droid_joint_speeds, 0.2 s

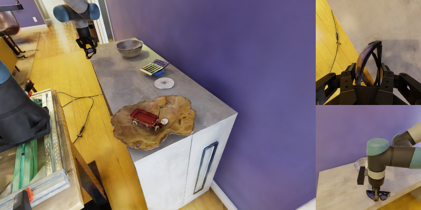R joints -130 -49 89 -129 -90 -8, 337 604 64, -1 -1 -100, 85 -53 0, 44. Camera 222 -532 438, 36 67 -65, 86 -51 -6

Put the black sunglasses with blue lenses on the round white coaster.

[0.00, -0.09, -0.04, 0.13, 0.00, 0.00, 0.95]
